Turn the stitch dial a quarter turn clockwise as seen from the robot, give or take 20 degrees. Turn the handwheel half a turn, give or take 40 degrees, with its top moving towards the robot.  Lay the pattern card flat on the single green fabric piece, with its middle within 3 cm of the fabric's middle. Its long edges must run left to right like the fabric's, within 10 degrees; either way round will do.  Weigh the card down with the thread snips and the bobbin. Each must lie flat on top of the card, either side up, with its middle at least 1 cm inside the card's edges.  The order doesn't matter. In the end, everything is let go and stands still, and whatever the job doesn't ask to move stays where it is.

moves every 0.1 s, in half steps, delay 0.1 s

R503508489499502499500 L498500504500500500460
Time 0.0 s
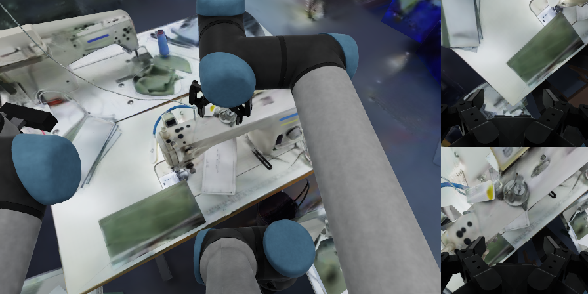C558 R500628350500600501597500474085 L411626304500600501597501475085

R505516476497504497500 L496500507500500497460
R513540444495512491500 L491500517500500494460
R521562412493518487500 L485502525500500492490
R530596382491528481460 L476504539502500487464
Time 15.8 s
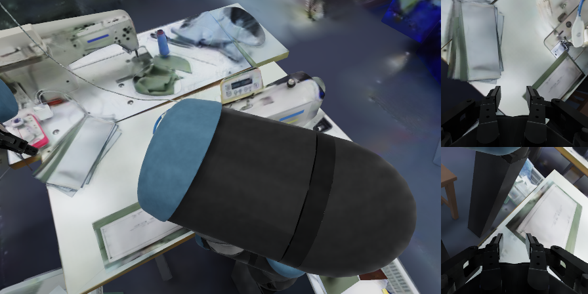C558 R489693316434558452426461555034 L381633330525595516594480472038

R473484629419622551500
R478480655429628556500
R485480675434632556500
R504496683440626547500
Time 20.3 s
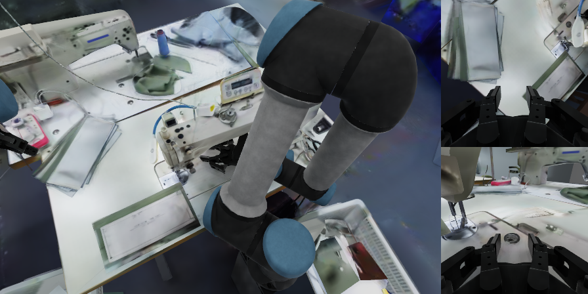C558 R485698369407526526527500596041 L381633330525595516594480472038

R490500498
R490500498
R490500498
R493500498
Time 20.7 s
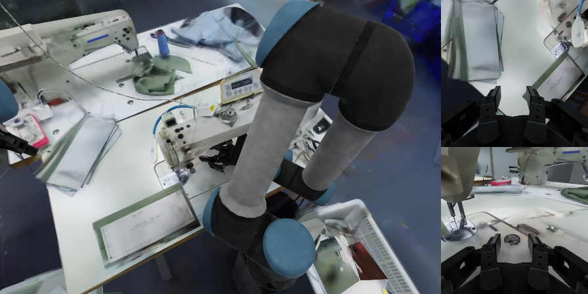C558 R484698369407526526527500596041 L381633330525595516594480472038

R493500498
R493500498
R490500498
R490500498
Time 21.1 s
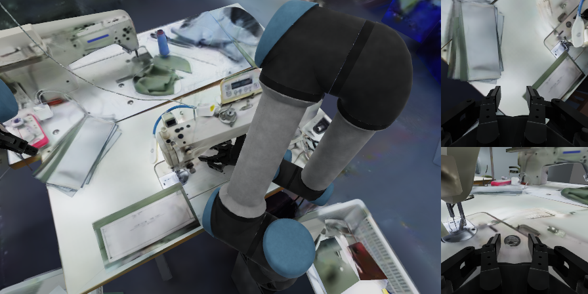C558 R483698369407526526527500596041 L381633330525595516594480472038

R490502498
R490502498
R492502497
R492500497
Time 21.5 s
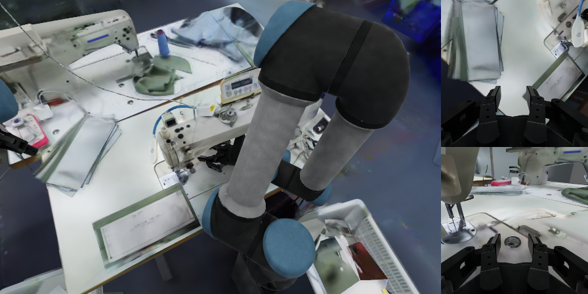C558 R482699369407526526527500596041 L381633330525595516594480472038

R492500497
R490500498
R492500500
R492500500
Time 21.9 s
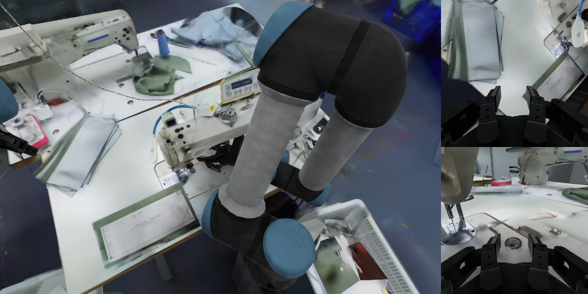C558 R481699369407526526527500596041 L381633330525595516594480472038

R492500500
R493500498
R493500498
R492500500
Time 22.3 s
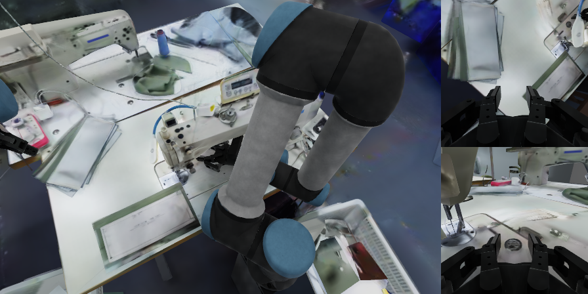C558 R480699369407526526527500596041 L381633330525595516594480472038

R492500500
R490500498
R492500500
R493502498
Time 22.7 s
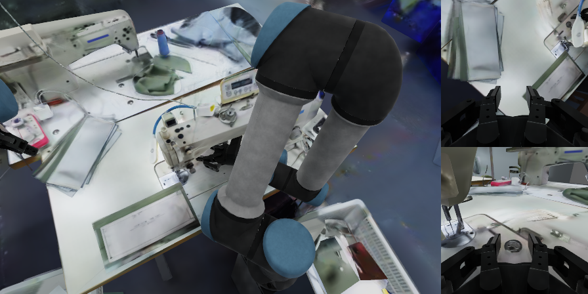C558 R479699369407526526527500596041 L381633330525595516594480472038

R496502498
R497504497
R497504497
R499504499
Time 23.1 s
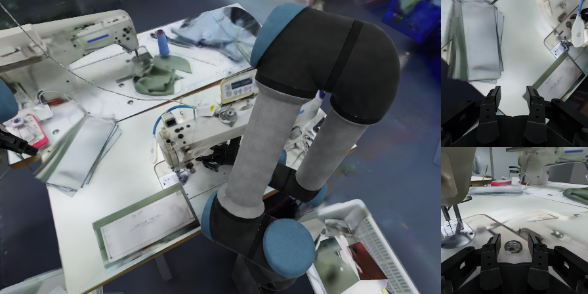C558 R479699369407526526527500596041 L381633330525595516594480472038

R499504499
R500504497
R500504497
R500504497
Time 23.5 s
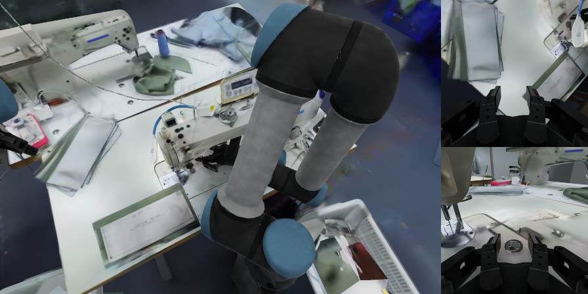C558 R479699369407525526527500596041 L381633330525595516594480472038

R500504497
R501504499
R500504500
R500504500
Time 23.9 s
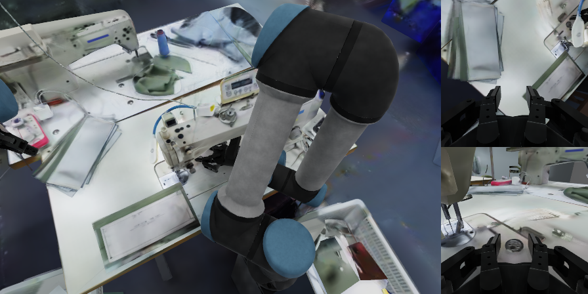C558 R479700369407525526527500596041 L381633330525595516594480472038

R500504500
R500504500
R500504500
R500500500
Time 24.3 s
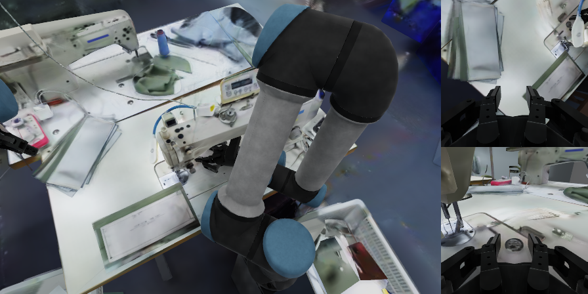C558 R479700369407525526527500596041 L381633330525595516594480472038

hold
R501498499
R501496499
R503496497
R503496500
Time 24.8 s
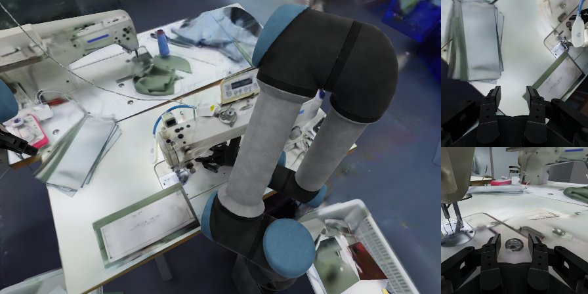C558 R479700369407525526527500596041 L381633330525595516594480472038

R503496500500500500487
R503498500500500500487
R503498500500500500487
hold
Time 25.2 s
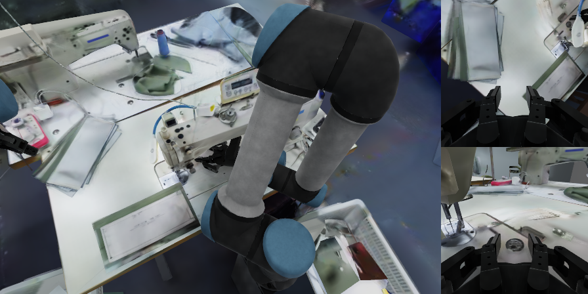C558 R479700369407525526527500596035 L381633330525595516594480472038

R501498501500500500493
hold
hold
hold
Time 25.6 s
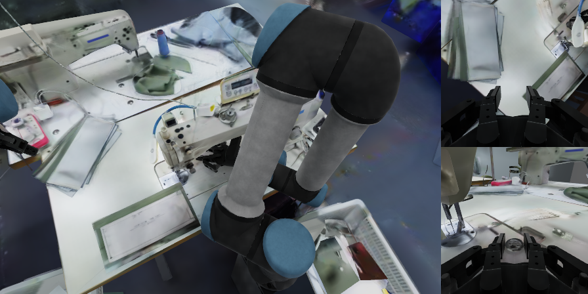C558 R479700369407525526527501596028 L381633330525595516594480472038

hold
L506510495500504503500
L512520489498508504500
L527548470498518510500
L541574453497530517500
L556608431496542523500
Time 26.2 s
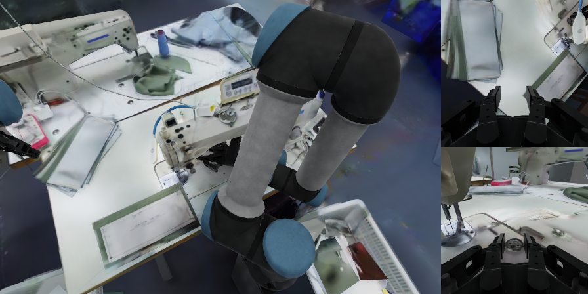C558 R479700369407525526527500596028 L382635328524596515593481470038

L568634415495550527500
L574650401495556530500
L580660392495560530500
L586660381493564528500
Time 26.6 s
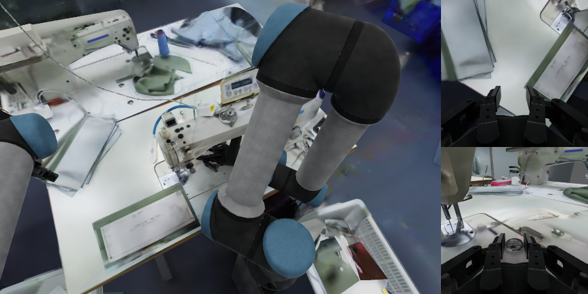C558 R479700369407525526527500596028 L391652318515598509586491450038

L591656374493568525500
L588652369494570522500
L585650366494572520500
L571644379495564515500
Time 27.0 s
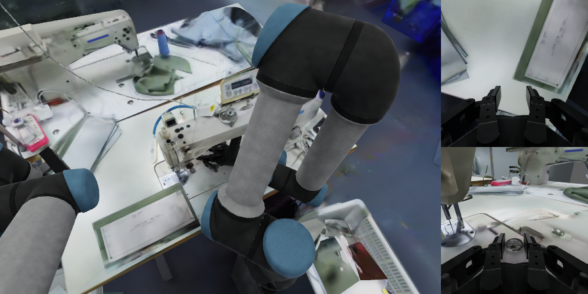C558 R479700369407525526527500596028 L402671303506600503569498428038

L557638394497556514500
L541628418498542510500
L528622436498532507500
L519600455498520504500
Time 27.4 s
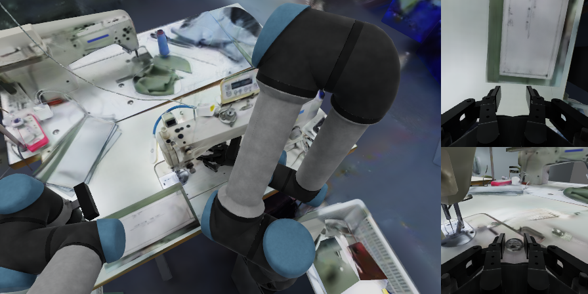C558 R479700369407525526527500596028 L408686292502600501554500416038

L510582469498512504500
L506556480499508501500
L503534489
L502520493
